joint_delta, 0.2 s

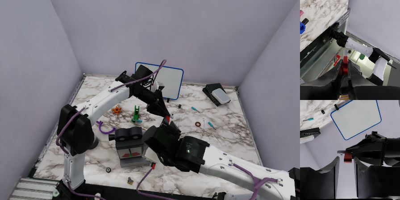R joints 67 80 70 -45 42 -103, 252 -51 264, 78 14 -61, 18 88 44, 29. L joints -30 115 107 -49 58 -52, 304 -49 258, -18 -87 -46, 15 -48 86, 10. Camera -77 5 810, 63 4 -78, 9 -100 3

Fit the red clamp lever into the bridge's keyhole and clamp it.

R492504498513475494500 L500500500500500500490
